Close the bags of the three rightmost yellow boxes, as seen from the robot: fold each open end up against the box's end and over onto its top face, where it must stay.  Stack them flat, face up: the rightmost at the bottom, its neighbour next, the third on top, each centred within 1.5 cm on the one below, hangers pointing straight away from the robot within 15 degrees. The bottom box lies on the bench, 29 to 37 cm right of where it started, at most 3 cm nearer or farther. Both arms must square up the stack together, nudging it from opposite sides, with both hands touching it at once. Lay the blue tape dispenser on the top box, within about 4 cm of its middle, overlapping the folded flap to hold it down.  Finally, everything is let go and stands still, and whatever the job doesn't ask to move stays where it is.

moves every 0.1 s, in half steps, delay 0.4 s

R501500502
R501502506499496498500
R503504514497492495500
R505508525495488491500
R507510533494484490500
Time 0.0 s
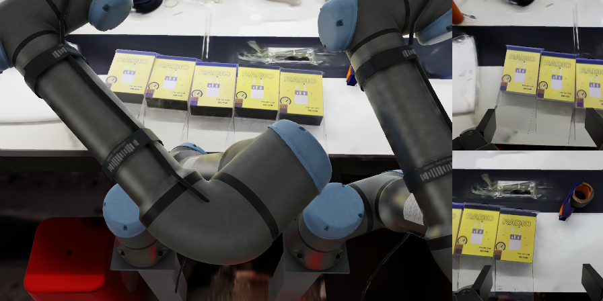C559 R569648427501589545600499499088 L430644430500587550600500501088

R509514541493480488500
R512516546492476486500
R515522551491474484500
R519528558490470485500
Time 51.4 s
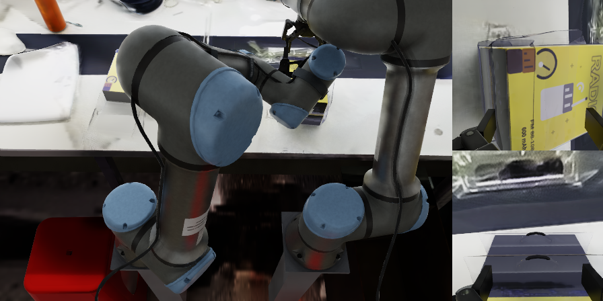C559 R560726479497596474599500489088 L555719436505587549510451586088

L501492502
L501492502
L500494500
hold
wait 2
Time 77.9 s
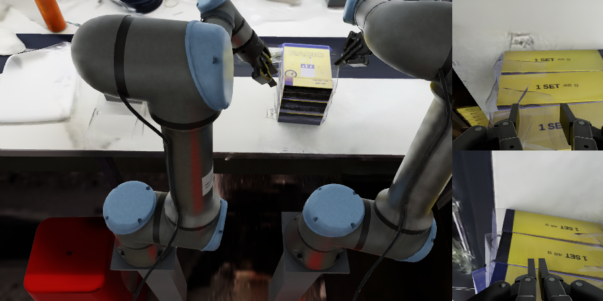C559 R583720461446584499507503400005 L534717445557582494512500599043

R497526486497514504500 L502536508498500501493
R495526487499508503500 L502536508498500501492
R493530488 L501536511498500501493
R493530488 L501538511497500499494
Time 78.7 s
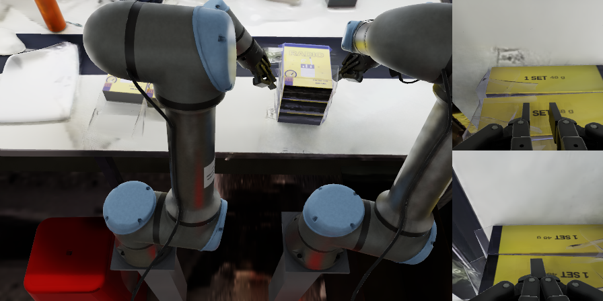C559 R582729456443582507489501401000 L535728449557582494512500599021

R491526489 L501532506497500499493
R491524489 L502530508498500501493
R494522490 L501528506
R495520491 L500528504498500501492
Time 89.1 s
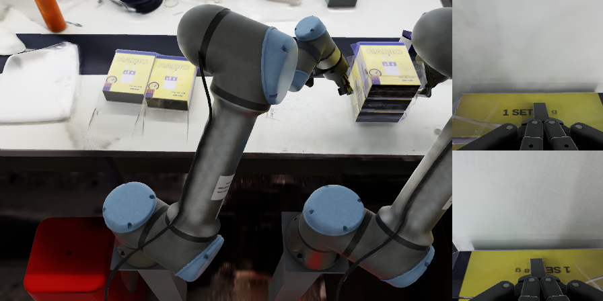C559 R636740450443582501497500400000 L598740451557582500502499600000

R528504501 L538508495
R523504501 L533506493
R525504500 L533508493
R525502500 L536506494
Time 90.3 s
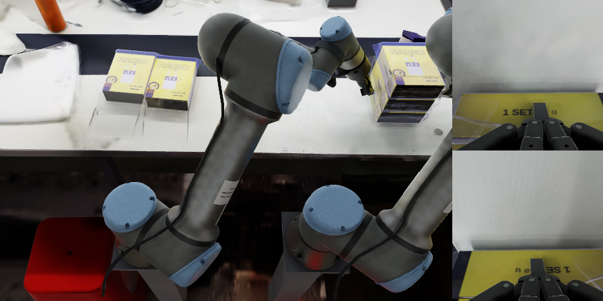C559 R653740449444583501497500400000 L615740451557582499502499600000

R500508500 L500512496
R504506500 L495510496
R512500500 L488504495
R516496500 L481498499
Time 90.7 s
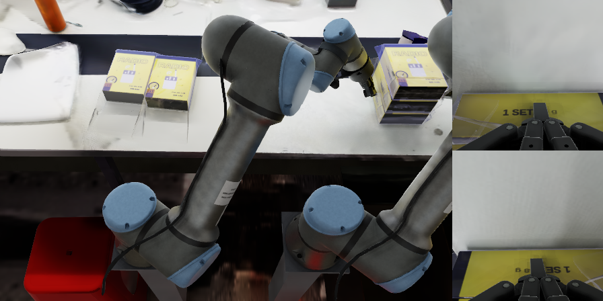C559 R655742449443582501497500400000 L617741451557582499502499600000

R513486499 L487482501
R506478499 L494472501
R502470499 L498468501
R503464501 L498466501
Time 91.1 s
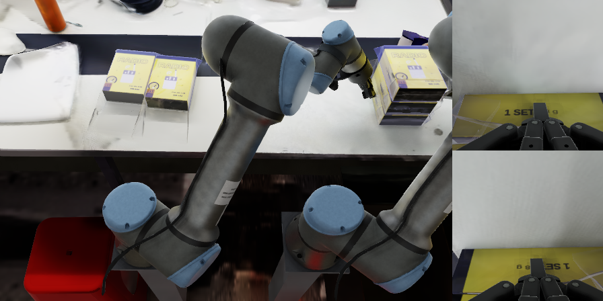C559 R656742449443582501498500400000 L616742450557582499502500600000

R503464501 L498466501
R503466501 L498466501
R503468501 L498466501
R503478501 L498478501
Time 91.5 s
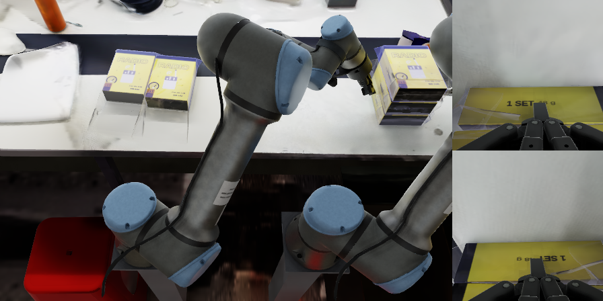C559 R657738449443582501498499400000 L615738450557582499502500600000

R503490501 L499490503
hold
hold
hold
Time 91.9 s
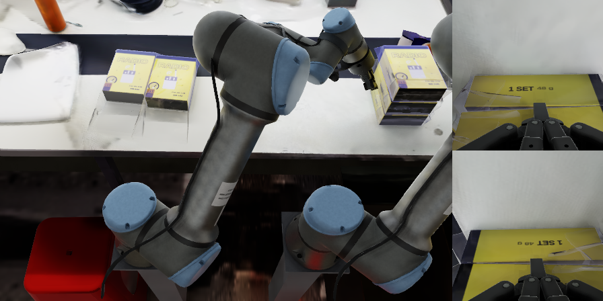C559 R657732449443582501498499400000 L614732450557582499502500600000

hold
R493498499 L506500499
R484494500 L515496498
R481496499 L518498499
R483498503 L515506498
R489500501 L508512498
R494500501 L503510498
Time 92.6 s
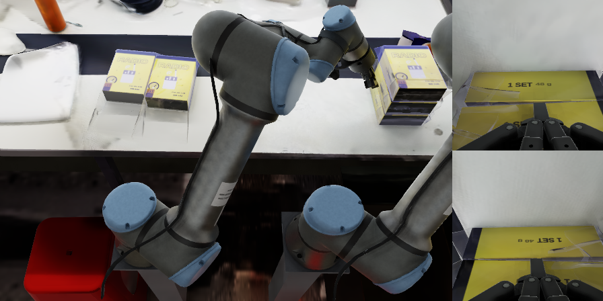C559 R657731449443582501498500400000 L615731450558582499502499600000

R504494500 L492504498
R514488501 L482498496
R514478501 L482486496
R508476498 L491468500
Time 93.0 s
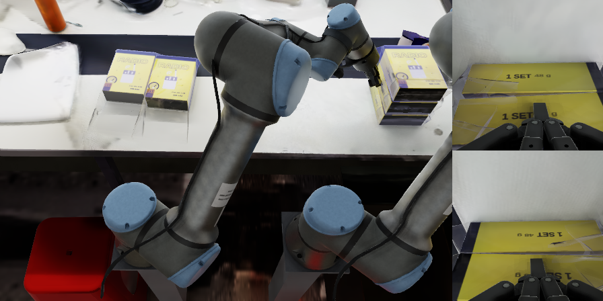C559 R655731449443582501498500400000 L617730451558582499502499600000

R499472498 L500464500
R502466499 L500462500
R501466502 L500464500
R503468501 L498466501
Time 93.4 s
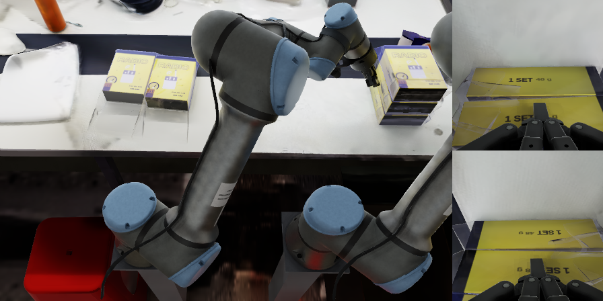C559 R657728449443582501498500400000 L615729450557582499502500600000

R496470500 L504466500
R491470500 L509466500
R488472500 L512470500
R489484501 L509482500
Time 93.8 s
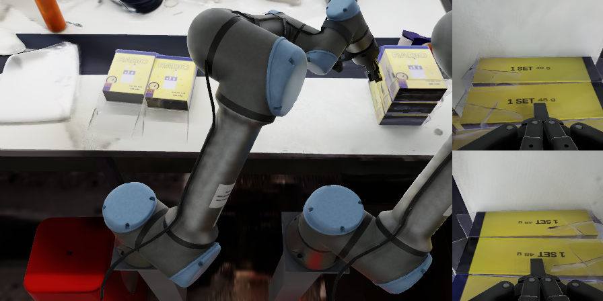C559 R657722449443582501498499400000 L615723450557582499502500600000

R492492502 L506492499
R492498502 L506496499
R491500500 L506498499
R491500500 L506500499
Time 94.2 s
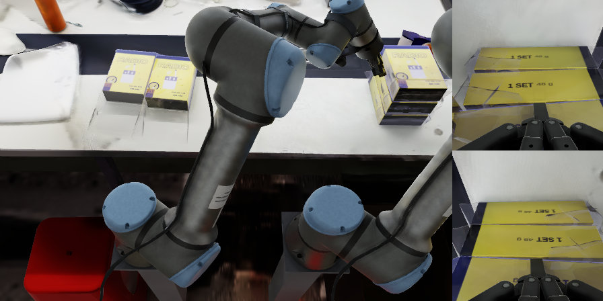C559 R656717449443582501498500400000 L616718450557582499502500600000

R494502501 L503502498
R497500502 L502504499
R497500502 L502506499
R497500502 L502506499
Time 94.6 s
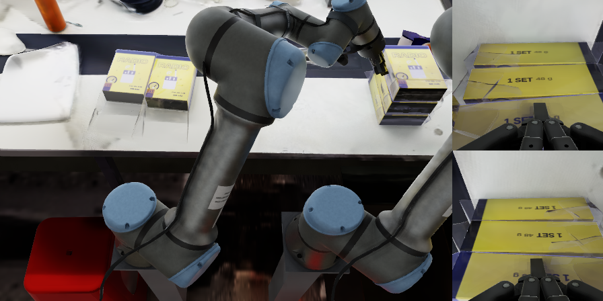C559 R655717449443582501498500400000 L617716450558582499502500600000

R497500502 L502504499
R497500502 L501504497
R497500502 L501504497
R497500502 L501504497
R497500502 L501504497
R496500500 L501504497
R496500500 L501504497
R497500502 L501504497
R497500502 L501504497
R497500502 L501504497
R496502500 L501504497
R501500502 L496502497
R505500502 L492502498
R513490499501500502522 L486492499
R518486499501500502522 L480478502
R520476498500500500540 L480468502
R516476500500500500533 L482468501
R515476498500500500523 L485468502
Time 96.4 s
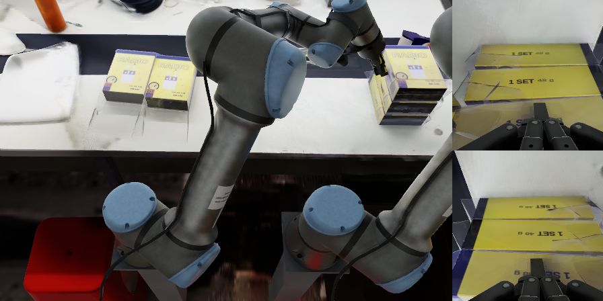C559 R656716450443582501498500400000 L617717450557582499503500600000

R511486499500500500511 L488478500
R504498500 L494488501
R502504499 L497494499
L498494501
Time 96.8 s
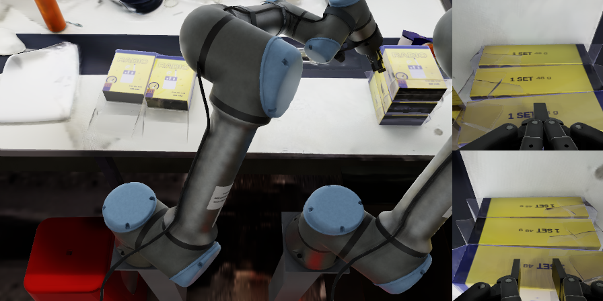C559 R659711449443582502498500400040 L614713450557582499503500600000

L498494501
R499504498 L498494501
L498496501
hold
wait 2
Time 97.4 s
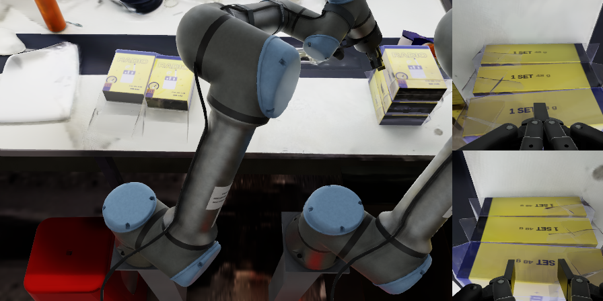C559 R660710449443582502498500400045 L613711450557582499502500600000

R502502503502496499500
R504508511504488495500
R508518523511476491500
R509526536517464486500
R513534548522452481500
R515538560524444477500
R518542570527436474500
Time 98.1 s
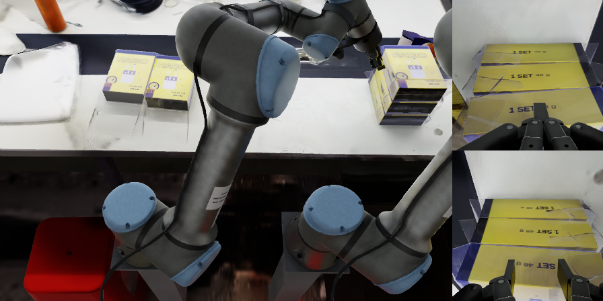C559 R660711450444583500502502400045 L612711450557582499502500600000

R519542576527430474500
R518540582526424472500
R516538587524424473500
R514536591523424471500
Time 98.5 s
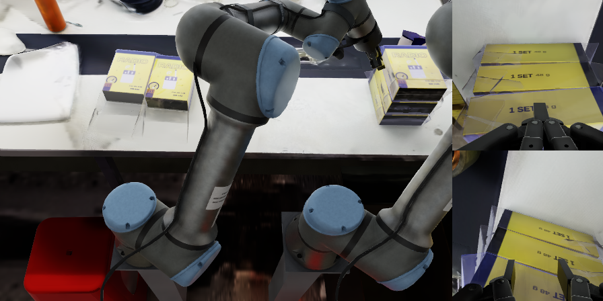C559 R663718459455589497533513406045 L612711450557582499502500600000

R514532591519426473500
R510526588515430473500
R507522583512436477500
R502518574511444478500
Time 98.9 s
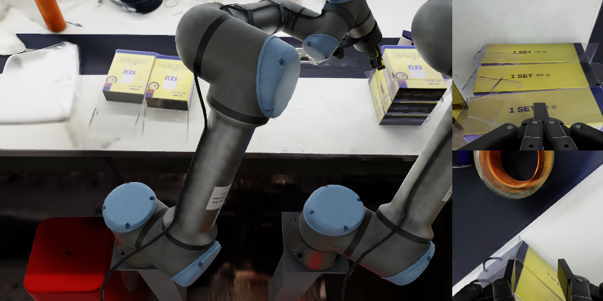C559 R666725474474596495574517434045 L612711450557582499502500600000

R502512561508454482500
R500508546506466485500
R498506529502478492500
R499502514501490497500
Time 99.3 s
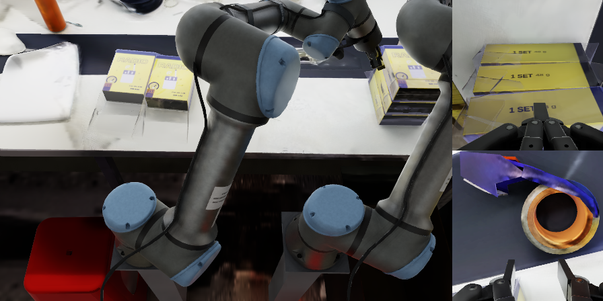C559 R668730489492600497596507473045 L612711450557582499502500600000

R498500505
hold
hold
hold
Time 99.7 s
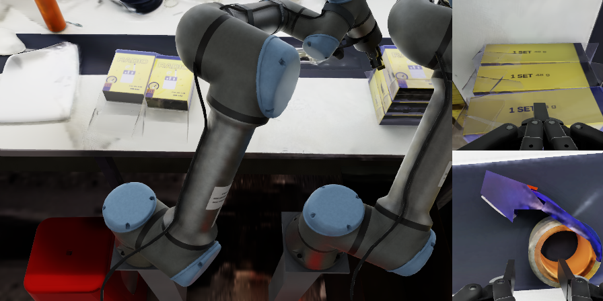C559 R668731497500600500600500493045 L612711450557582499502500600000

R498506501 L491492500500500500514
R498512501 L482484501500500500511
R500516500 L477480499498500501510
R500518500 L478480498498500501509
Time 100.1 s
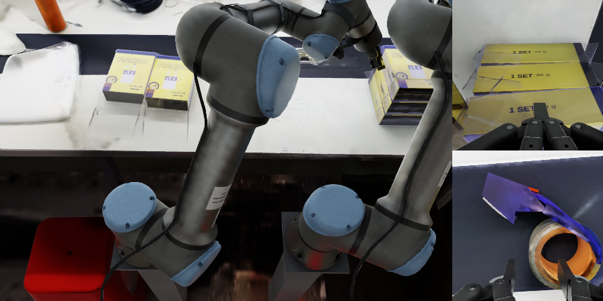C559 R668731497500600500600500493045 L612711450557582499502500600000

R500518500 L477480499500500500511
R498518501 L478480501500500500510
R497520499 L478482501500500500511
R497522499 L477480499500500500511
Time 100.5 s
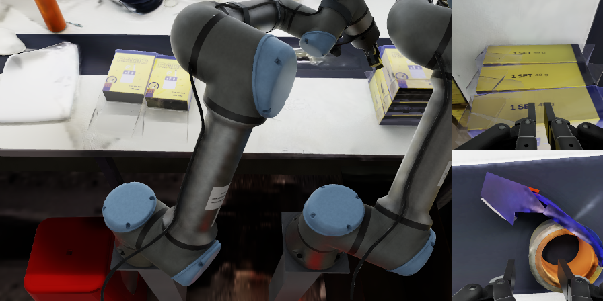C559 R668733497500600500600500493045 L610708450557582499502500600011

R499520498 L477480499500500500510
R500520500 L477480499500500500511
R498522501 L478482501498500501511
R498522501 L478482501500500500510
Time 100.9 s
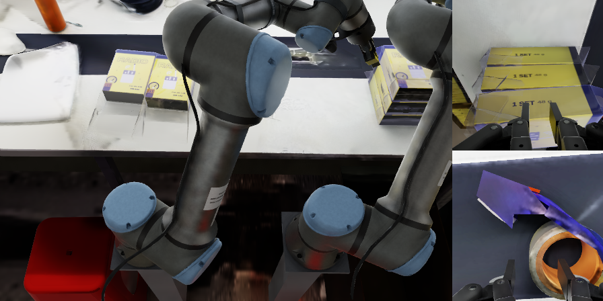C559 R668736497500600500600500493045 L605704451557582499502500600028

R500522500 L478480501500500500511
R500522500 L477480499500500500511
R500522500 L477480499498500501510
R497520499 L477482499498500501511
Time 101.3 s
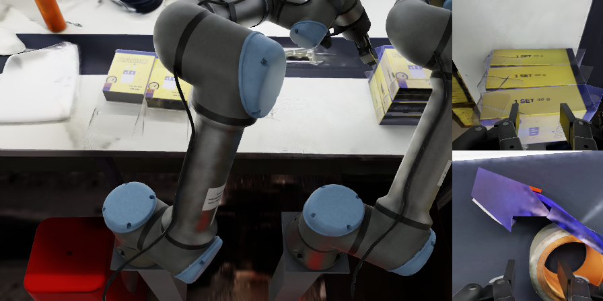C559 R668740497500600500600500493045 L601701451557582499502500600044

R497520499 L477480499500500500511
R499518498 L477482499500500500511
R500514500 L479482500500500500511
R498508501 L482484501500500500511
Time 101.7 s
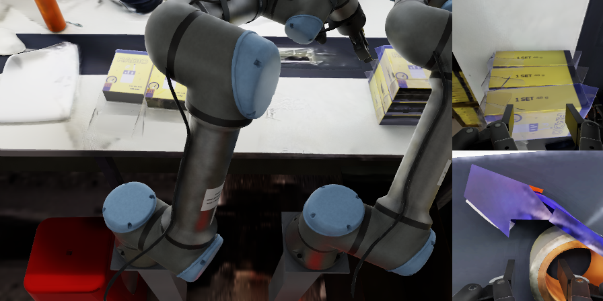C559 R668743497500600500600500493045 L597697451557582499502500600055

R498506501 L484486500500500500510
R500504500 L484488500
L488492500
R500502500500500500491 L490492499500500500512
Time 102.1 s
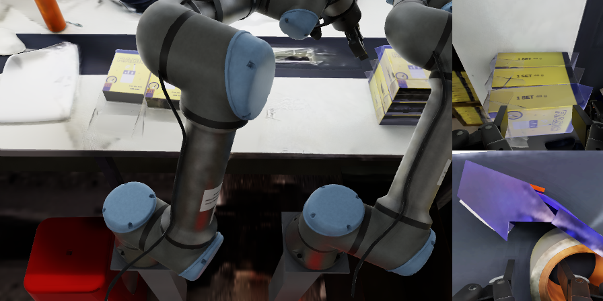C559 R668746497500600500600500493045 L593693451557582499502500600071

R498500501500500500491 L490494499500500500512
R498500501500500500491 L488492500500500500511
L491492500
L493492499
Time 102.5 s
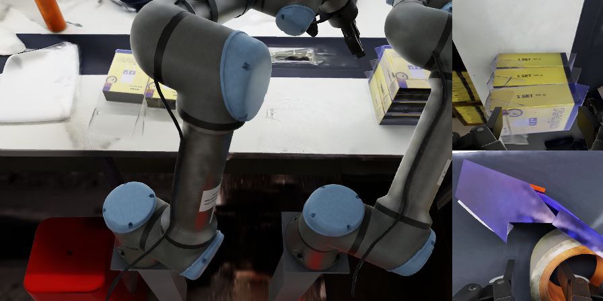C559 R668747497500600500600500493045 L591691451557582499502500600076

L493494499
L491494500
L493496499
L496498500
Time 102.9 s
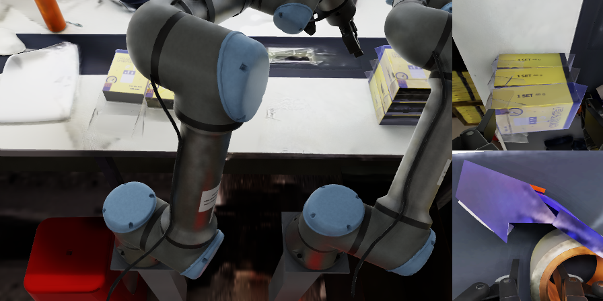C559 R668746497500600500600500493036 L589690451557582499502500600087

R500500500500500500464
R500500500500500500464
R500500500500500500464
R500500500500500500479
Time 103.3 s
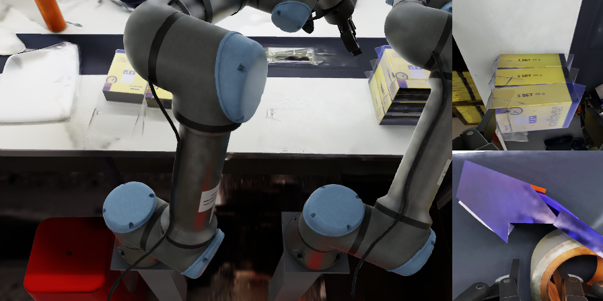C559 R668747497500600500600500493036 L588688451557582499502500600087

R502500499500500500483
R502500499500500500483
R502500499500500500483
hold
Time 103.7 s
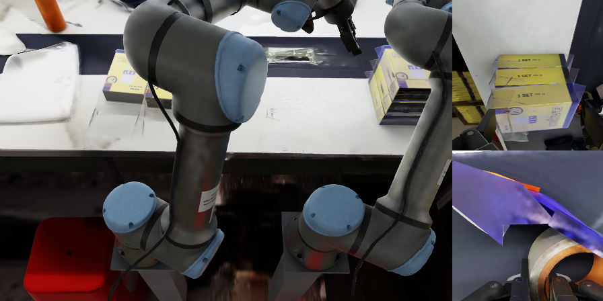C559 R668747497500600500600500493017 L587688451557582499502500600087

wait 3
R500498500
hold
R500496500
R500494500
R500492500
R501490502
R501488502
R501486502
R501488502
R501488502
R501488502
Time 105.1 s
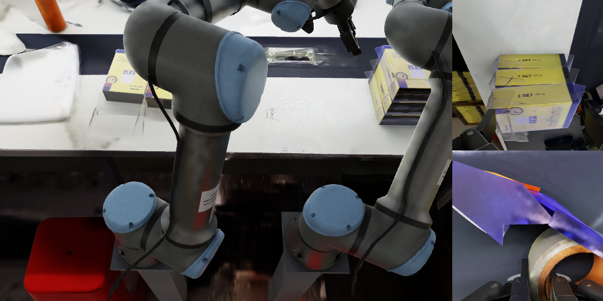C559 R668746497500600499600500493018 L587688451557582499502500600087

R500488500
R501488502
R501488502
R501492502
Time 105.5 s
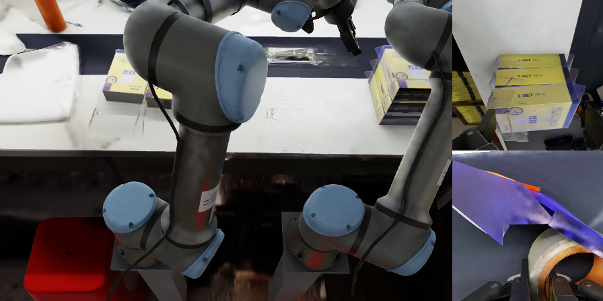C559 R668745497500600499600500493018 L587688451557582499502500600087

R501492502
R501492502
R501492502
R501496502
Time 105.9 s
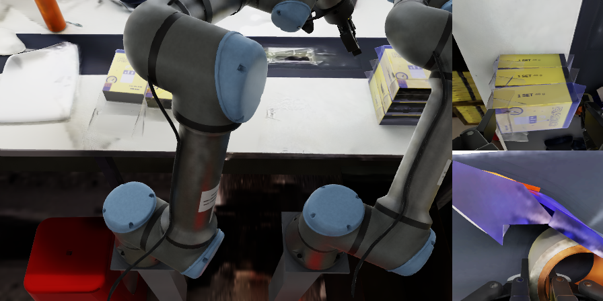C559 R668744497500600499600500493018 L587688451557582499502500600087

R500498500
hold
hold
hold
hold
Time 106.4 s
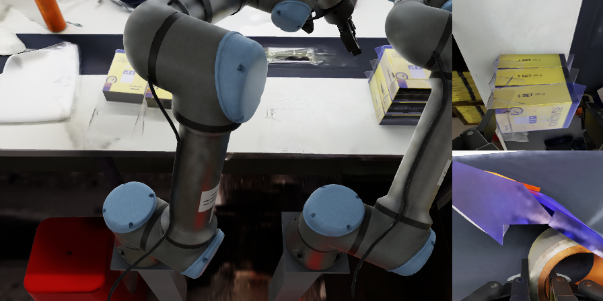C559 R668744497500600499600500493018 L587688451557582499502500600087

R497450479500506500490
R489340422496520500490
R476246362493532499490
R481312392495524498490
R483380420497516499490
R492462470498508501490
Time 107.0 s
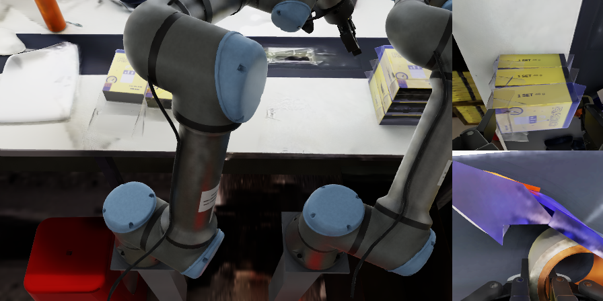C559 R668738495500600499600500491018 L587688451557582499502500600087

R494468476498506501490
hold
hold
hold
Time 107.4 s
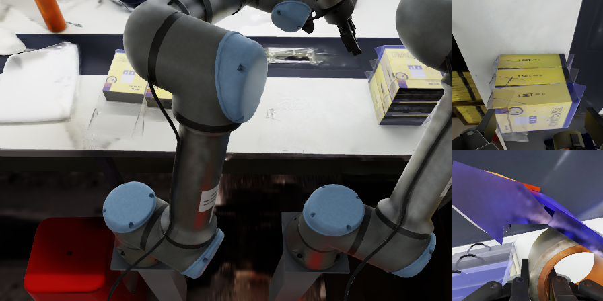C559 R665707477500600496597499478018 L587688451557582499502500600087

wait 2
R490498494498502501490
R460488477496512500490
R421476448495524498490
R388466422492534498490
R374466401491538496490
R374472392491540496490
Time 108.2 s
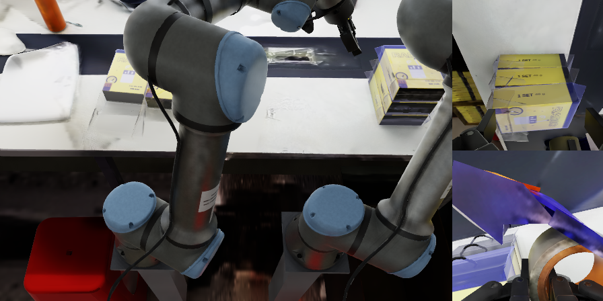C559 R663704475499600495597500475018 L587688451557582499502500600087

R386482389493538495490
R411490405493532495490
R442496436495522496490
R474498469497510499490
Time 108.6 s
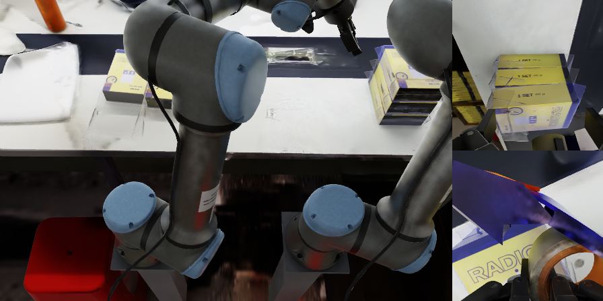C559 R644699460499599490590496456018 L587688451557582499502500600087

R493498492
hold
hold
hold
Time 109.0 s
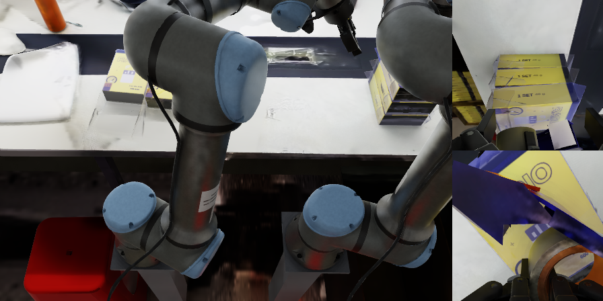C559 R629698445500599486580492440018 L587688451557582499502500600087

hold
R500512500
R500524500
R500530500
R499526498
R499518498
R499514498
